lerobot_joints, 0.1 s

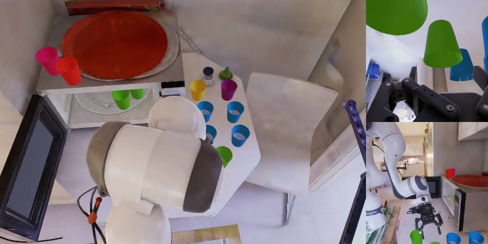R joints -39 5 14 -152 -96 145 144, 377 -262 120, 11 -67 -74, 98 18 -1, 87. Camera -96 -73 1093, 54 -7 -84, -13 -99 0
{"j1.pos": -39.1, "j2.pos": 4.8, "j3.pos": 14.1, "j4.pos": -151.9, "j5.pos": -95.9, "j6.pos": 144.8, "j7.pos": 143.6, "grip.pos": 99}

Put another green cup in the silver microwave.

{"j1.pos": -39.5, "j2.pos": 5.4, "j3.pos": 14.2, "j4.pos": -151.1, "j5.pos": -95.6, "j6.pos": 145.3, "j7.pos": 143.0, "grip.pos": 100}
